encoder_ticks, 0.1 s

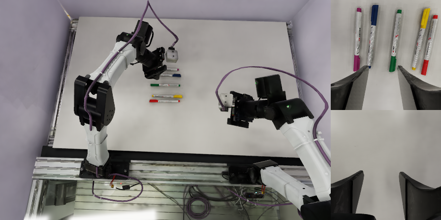R joints 15 68 55 -55 -28 -67, 228 -194 148, 20 53 -82, 98 -10 18, 59. L joints -18 124 105 -56 31 60, 421 103 89, 5 -57 -82, -99 -13 4, 51. Camera 3 47 880, 29 2 -96, 4 -100 -1
2214,2822,2671,1421,1732,1280,59,1847,3464,3242,1412,2403,2730,51

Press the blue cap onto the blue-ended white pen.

2214,2822,2671,1421,1732,1280,60,1871,3393,3190,1414,2362,2683,52
